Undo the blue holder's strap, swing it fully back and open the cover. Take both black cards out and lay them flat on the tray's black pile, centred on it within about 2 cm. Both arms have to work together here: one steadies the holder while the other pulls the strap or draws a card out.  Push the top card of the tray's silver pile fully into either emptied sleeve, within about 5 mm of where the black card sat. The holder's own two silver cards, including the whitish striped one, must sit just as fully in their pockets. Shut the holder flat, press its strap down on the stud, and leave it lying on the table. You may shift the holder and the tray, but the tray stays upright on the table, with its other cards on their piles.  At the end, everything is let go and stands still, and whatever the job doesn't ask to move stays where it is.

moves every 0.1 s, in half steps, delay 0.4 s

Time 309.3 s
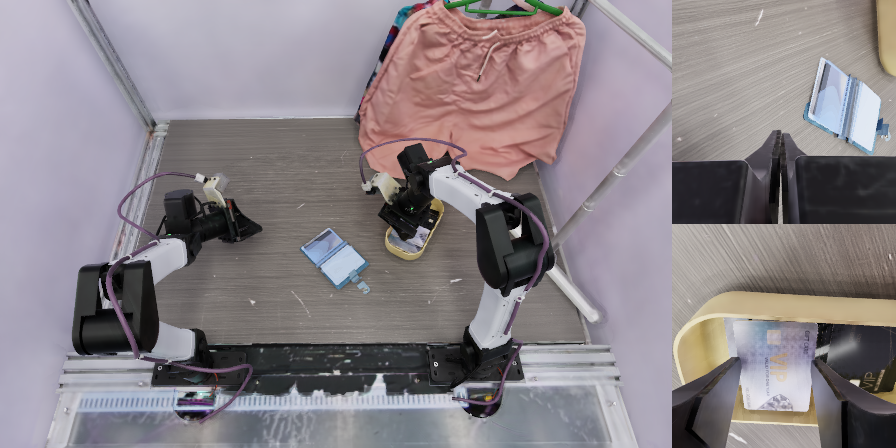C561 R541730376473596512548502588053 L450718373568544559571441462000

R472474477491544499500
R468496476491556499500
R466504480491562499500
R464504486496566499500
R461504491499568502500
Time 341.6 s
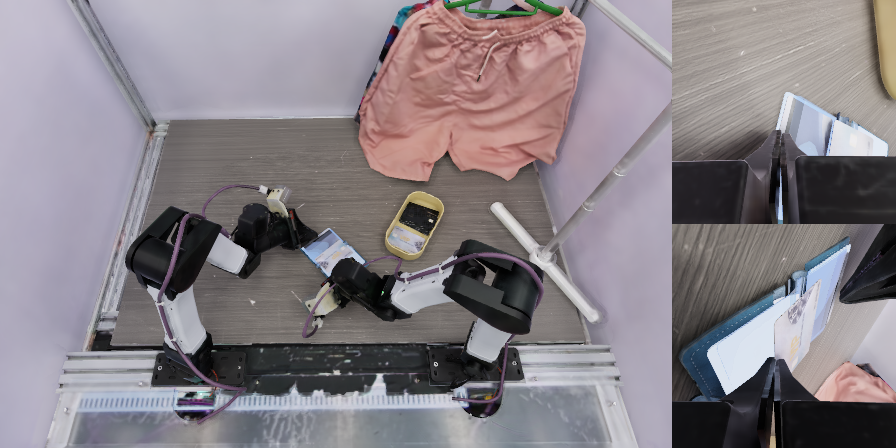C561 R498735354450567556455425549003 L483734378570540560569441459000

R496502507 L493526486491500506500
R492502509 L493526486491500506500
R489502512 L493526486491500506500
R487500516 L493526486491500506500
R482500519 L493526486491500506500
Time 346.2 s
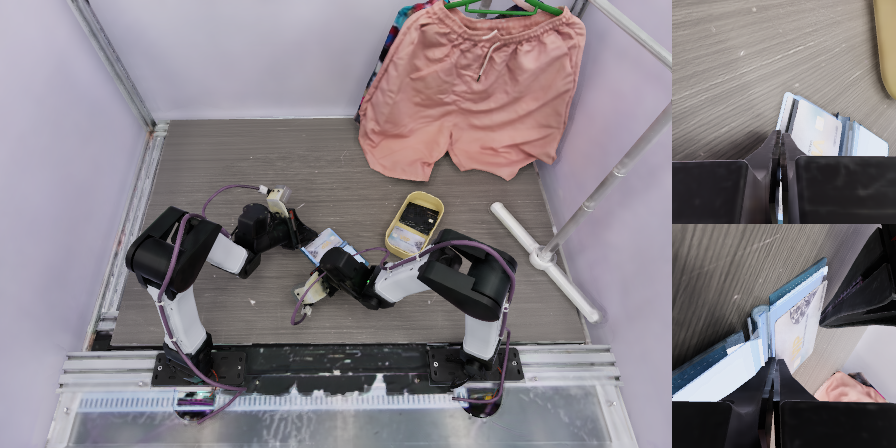C561 R491736362450565557456424548002 L483734378570539560569441459000

R496496502 L492526487491500506500
R496496502 L492526487491500506500
R496496502 L492526487491500506500
R496496502 L492526487491500506500
R496496502 L492526487491500506500
R496494502 L492526487491500506500
R496492502 L492526487491500506500
R496488502 L492526487491500506500
R495486504 L492526487491500506500
R496486502 L492526487491500506500
R496488502 L492526487491500506500
R496488502 L492526487491500506500
R496486502 L490526486491500506500
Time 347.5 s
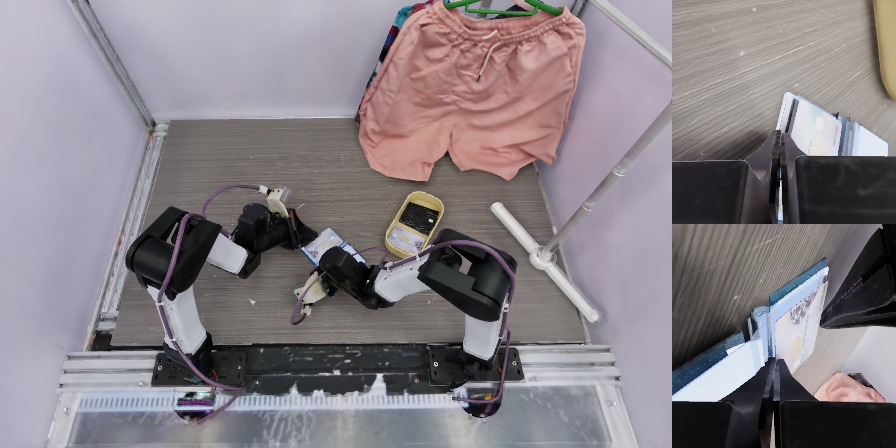C561 R491736362450565557456424548002 L483734378570539560569441459000

R496486502 L492526487491500506500
R496486502 L492526487491500506500
R496488502 L492526487491500506500
R496486502 L490526486491500506500
R496488502 L492526487491500506500
R496486502 L492526487491500506500
R496486502 L492526487491500506500
R496486502 L490526486491500506500
R496486502 L492526487491500506500
R496486502 L490526486491500506500
R496486502 L492526487491500506500
R496484502 L492526487491500506500
R496480502 L490526486491500506500
R496480502 L490526486491500506500
R496480502 L492526487491500506500
R496480502 L492526487491500506500
R497480501 L492526487491500506500
R496480502 L492526487491500506500
R497480501 L492526487491500506500
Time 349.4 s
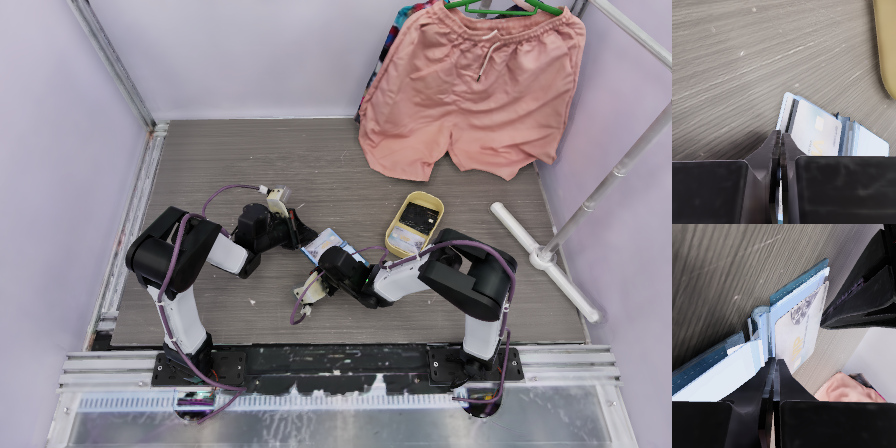C561 R491736362450566557455425548002 L483734378570539560569441459000

R497480501 L490526486491500506500
R497480501 L490526486491500506500
R496480502503500507500 L490526486491500506500
R497480501 L490526486491500506500
R497482501 L490526486491500506500
R496482502504500505500 L490526486491500506500
R496484502504502505500 L490526486491500506500
R496488502 L492526487491500506500
R498490503 L490526486491500506500
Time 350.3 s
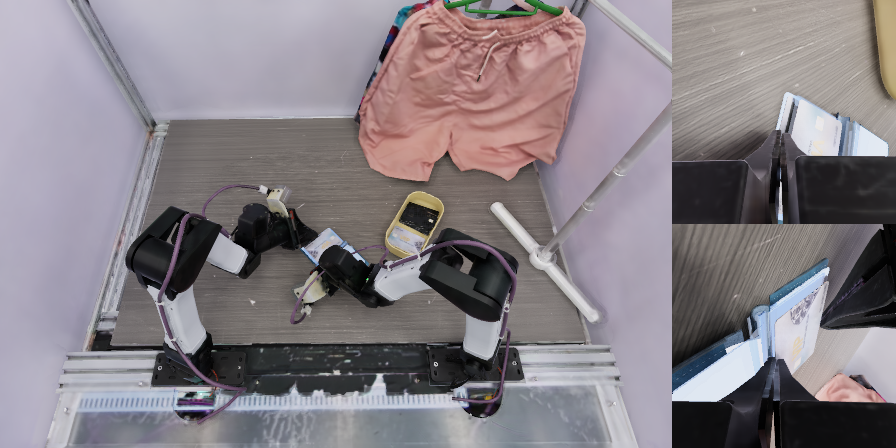C561 R491736362450566556455425549002 L483734378570539560569441459000

R498492503 L492526487491500506500
R499492504 L492526487491500506500
R498492503 L490526486490500508500
R499494504 L490526486490500508500
R498494503 L490526486491500506500
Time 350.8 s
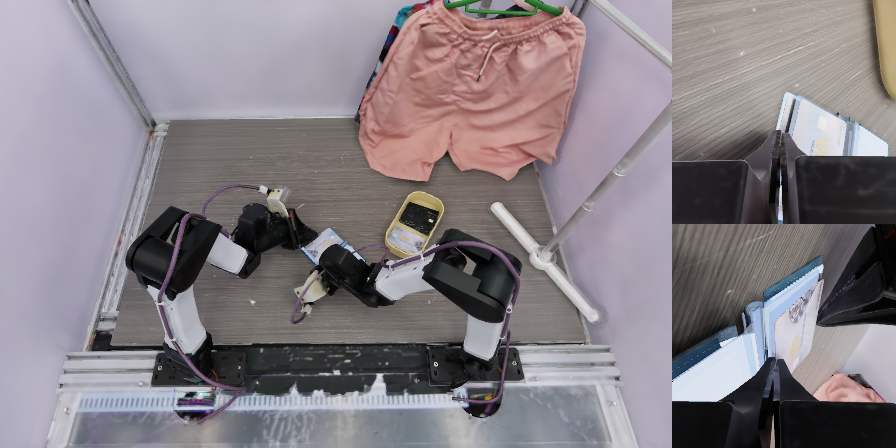C561 R491735362450566556456425548002 L483734378570539560569441458000

R499494504 L490526486491500506500
R498496503 L491526484491500506500
R499496504 L491526484491498506500
R498496503 L491526484490498508500
R501498503 L491526484490500508500
L492526483489500505500
L492526483489500505500
L492526483489500505500
L492526483489500505500
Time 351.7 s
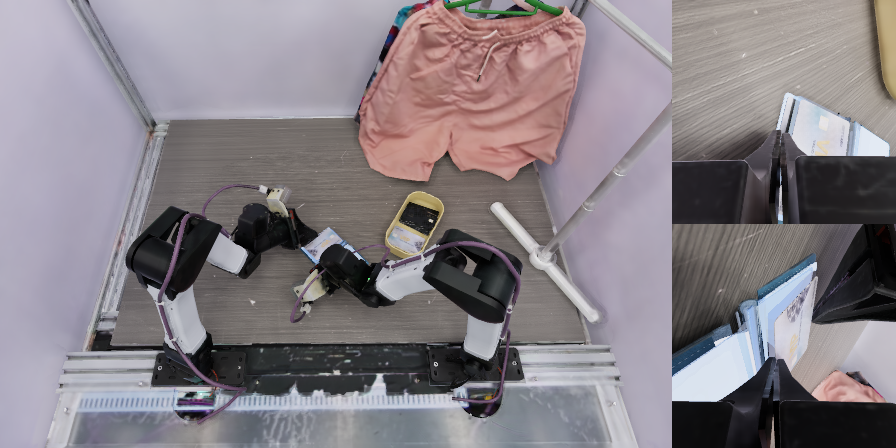C561 R491734363449564557457423548002 L483734378569539561570442458000

L492526483489500505500
R501506498 L492526483489500505500
R501512498 L492526483489500505500
R501516498 L492526483489500505500
R501520498 L492526483489500505500
R501520498 L492526483489500505500
R501520498 L492526483489500505500
R501520498 L492526483489500505500
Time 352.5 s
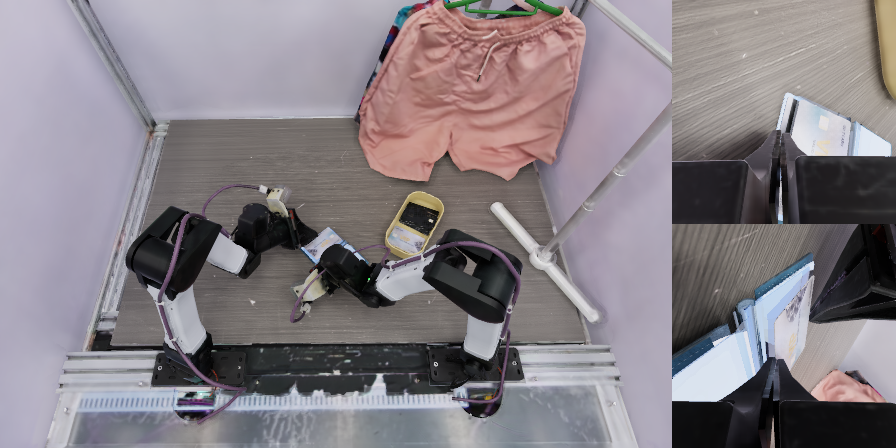C561 R491734363449564558458423548002 L483734378569539561570442458000

R502520497 L494526484489500505500
R502522497 L492526483489500505500
R502522497 L492526483489500505500
R502522497496498495500 L492526483489500505500
R502522497496498495500 L492526483489500505500
R501522496496498495500 L494526484489500505500
R501522496496498495500 L494526484489500505500
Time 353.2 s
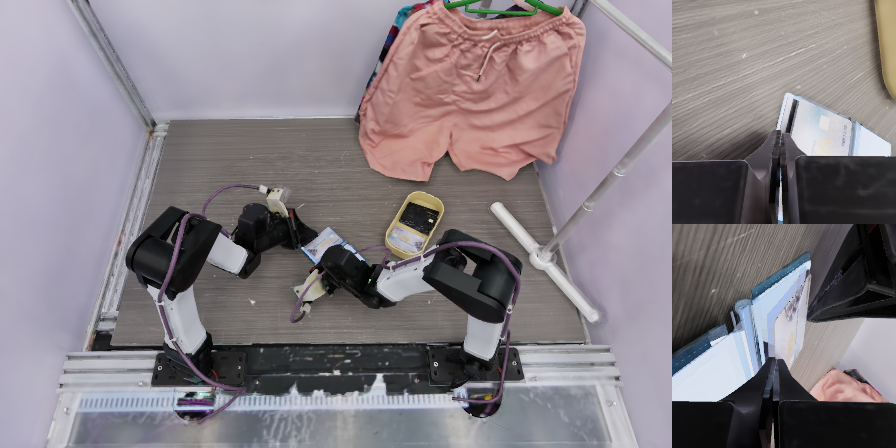C561 R491734363448562558459422547002 L483734378569539561570442458000

R501522496496498495500 L492526483489500505500
R502522497496498495500 L492526483489500505500
R501522496496498495500 L492526483489500505500
R498518499496498495514 L492526483489500505500
R497514501496498495513 L494526484489500505500
R500516500496498492509 L494526484489500505500
R508528496492498487500 L494524484489500505500
R516530487491498484500 L494524484489500505500
R524532478489498483500 L494524484491500506500
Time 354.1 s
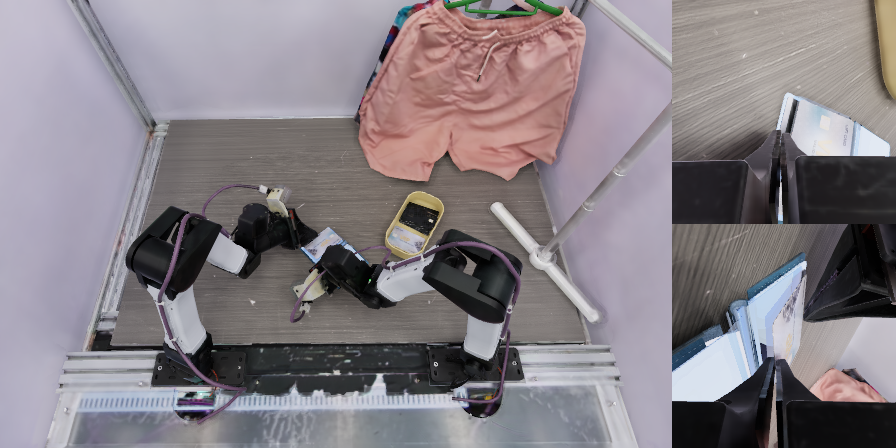C561 R489732364446559560462419545014 L483734378569539561570442458000

R530528472489498483500 L494524484491500506500
R537522469489498483500 L493524486491500506500
R543506468489500481500 L494524484491500506500
R544498469487500479500 L494522484491500506500
R542496473487500479500 L494522484491500506500
